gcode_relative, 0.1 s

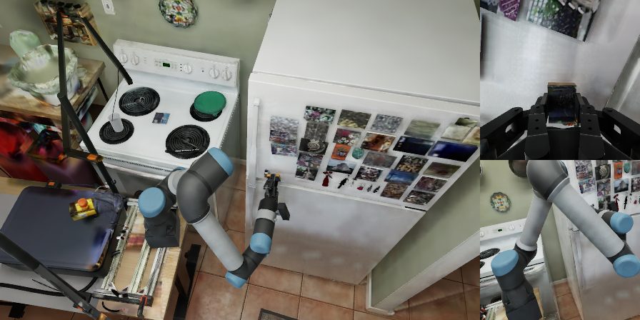R 516 19 297, 29 96 0, 32 -10 -94, 31. Camera 326 -713 1481, 4 58 -81, 100 -6 0

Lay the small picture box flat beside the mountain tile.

G91 G1 X-0.4 Y-2.2 Z3.3 A0.0 B0.0 C0.0 S19.9
